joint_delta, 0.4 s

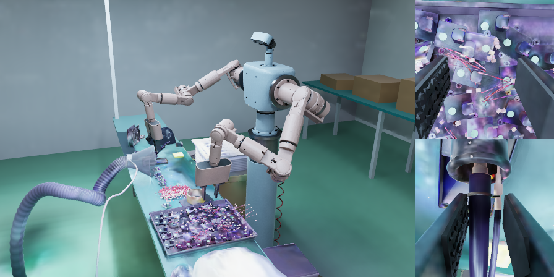R joints -32 80 70 -47 22 111 -3, 528 -335 81, -16 -3 -99, 18 -98 0, 25. L joints -124 -63 127 -104 -56 102 42, 445 339 102, 0 -28 -96, -100 0 0, 48. Camera 938 1679 891, -32 -88 -34, -94 34 0

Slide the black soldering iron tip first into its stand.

R502501500505499497498519 L500500500500500500500499
